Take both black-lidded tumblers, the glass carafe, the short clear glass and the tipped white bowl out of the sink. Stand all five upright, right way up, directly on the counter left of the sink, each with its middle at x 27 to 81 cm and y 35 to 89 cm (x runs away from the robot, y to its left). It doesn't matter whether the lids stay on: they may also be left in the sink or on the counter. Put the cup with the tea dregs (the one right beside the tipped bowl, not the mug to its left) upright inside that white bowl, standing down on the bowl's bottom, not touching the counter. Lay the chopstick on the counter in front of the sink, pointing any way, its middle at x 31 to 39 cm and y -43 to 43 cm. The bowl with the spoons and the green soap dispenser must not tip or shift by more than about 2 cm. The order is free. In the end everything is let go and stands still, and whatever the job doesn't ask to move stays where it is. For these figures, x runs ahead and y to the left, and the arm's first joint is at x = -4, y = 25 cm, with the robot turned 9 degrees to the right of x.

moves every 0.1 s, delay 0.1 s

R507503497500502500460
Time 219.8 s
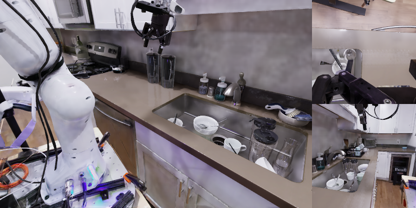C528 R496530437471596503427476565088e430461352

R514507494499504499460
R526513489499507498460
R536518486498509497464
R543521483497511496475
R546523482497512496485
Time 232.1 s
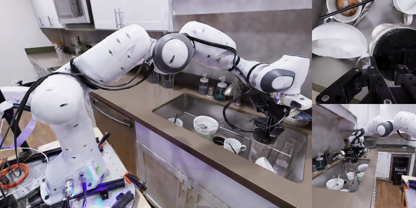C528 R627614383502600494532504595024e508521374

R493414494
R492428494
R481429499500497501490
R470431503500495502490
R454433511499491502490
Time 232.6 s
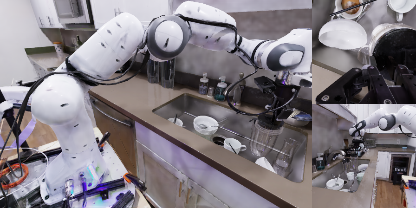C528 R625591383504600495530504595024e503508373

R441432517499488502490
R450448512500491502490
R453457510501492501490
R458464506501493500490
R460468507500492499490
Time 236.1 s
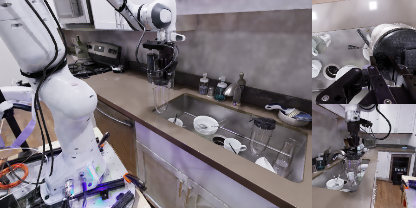C528 R513563443501600495435505576024e437462359

R472479531504491499490
R471479532504491499490
R472478533505492500490
R471478534505492500490
R471479535505493501490
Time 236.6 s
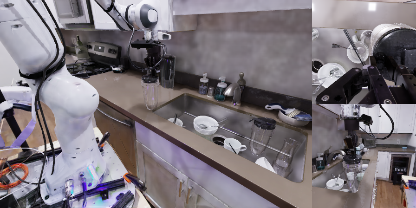C528 R497563453504600495424506564024e434462359

R470479537505493502490
R470479539505493502490
R471479541505493502490
R472479544505494502490
R473479547505494502490
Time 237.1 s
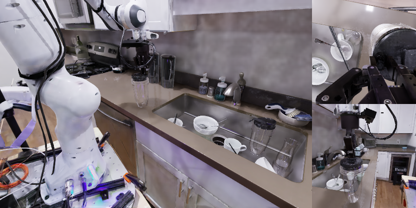C528 R482562462504600496416506554024e433462360

R473481550505495503490
R473482552504496503490
R473483553504496503490
R473483555504497503490
R473483555504498503490
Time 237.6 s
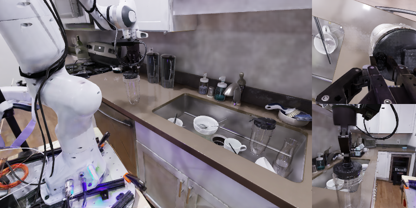C528 R470562472505600497410506543024e433462364

R473483556504498503490
R474483556503498503490
R474483556503498503490
R476483554502499503490
R486483544
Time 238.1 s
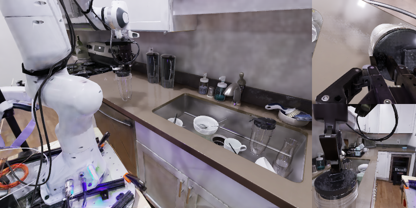C528 R455562487503600499406503533024e435464373

R491489538501502501490
R496494532501502501490
R497496530
R499494528502503500490
R503494526502504500490
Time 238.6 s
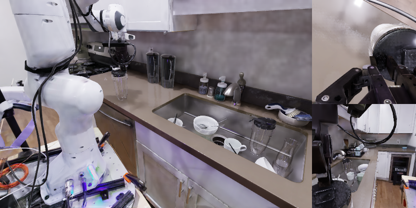C528 R448566493502600498404502529024e437465379

R506494525503505500490
R509493523503505500490
R509494522504505500490
R509497522503505500490
R509500521503505500490
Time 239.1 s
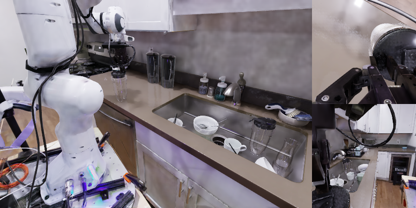C528 R448568494502600498404502528024e437466381

R509502520503505500490
R509502520503505500490
R508502520503506500490
R508502519503506501490
R508502519503506501490
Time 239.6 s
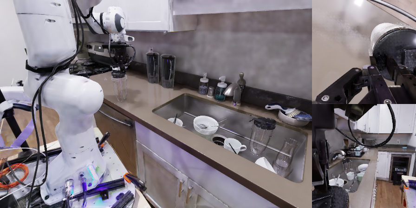C528 R448568494502600498404502528024e437466381

R508502519502506501490
R508502518502506501490
R508502516502505501490
R508502515502504500490
R507502512
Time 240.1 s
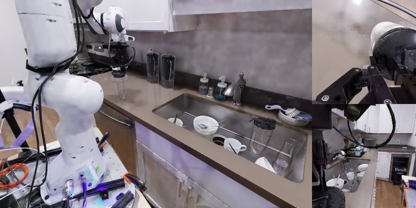C528 R448568496502600500405502531024e438466381

R506502510
R506502509
R506502509
R503501504500501500517
R499500499500500500517
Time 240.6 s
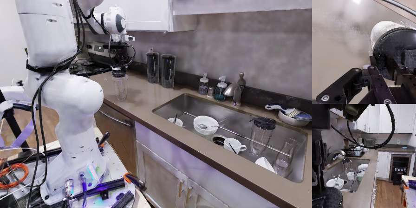C528 R448568497502600500405502531024e438466382

R499500499500500500517
R499500499500500500509
R499492499
R500484499
R503469497
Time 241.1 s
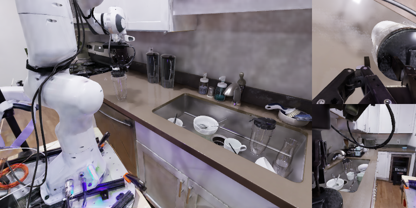C528 R448568497502600500405502531041e438466382

R506454495
R519455487501503499500
R530460478501504499500
R539474471501505499500
R543486466501505499500
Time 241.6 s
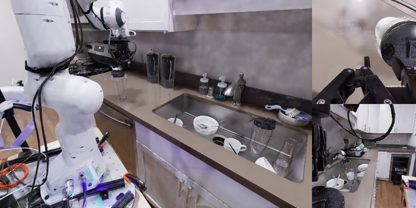C528 R455560495504600503406503534041e437465378

R543493464501505500500
R542495465502505500500
R541495467504505500500
R540495468504505499500
R539495469505505499486
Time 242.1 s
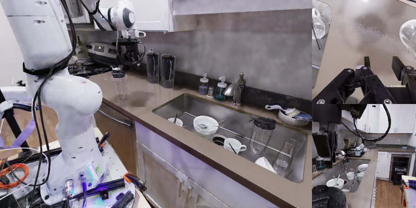C528 R470562485506600502409505541041e437463372

R539495469505504499486
R540495469505504499489
R540494469505504499500
R541494469505504499500
R540494470504504498500
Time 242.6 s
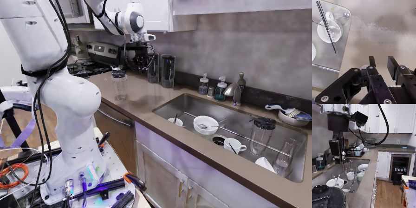C528 R485566475509600504412505548026e437463367

R541495470504505498500
R541495471504505498500
R542495471504504497500
R543495470504504497500
R544495470504504497500
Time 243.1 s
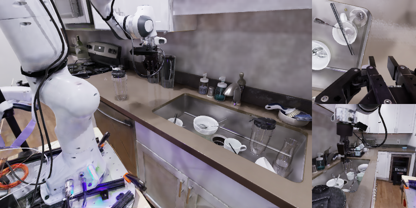C528 R501570465511599507417505555026e437462364

R544494470504504497500
R544494470504504497500
R544495470504504497500
R543495471504504497500
R544496471503504497500
